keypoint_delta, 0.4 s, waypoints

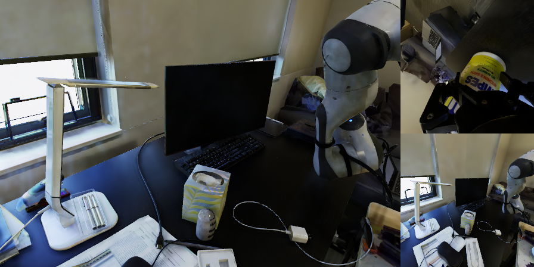R 614 496 833, 46 70 55, -86 50 8, 88. Camera 571, 4 46 89, 100 -8 0

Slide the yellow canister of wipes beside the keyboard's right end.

R485504551478506525475502497
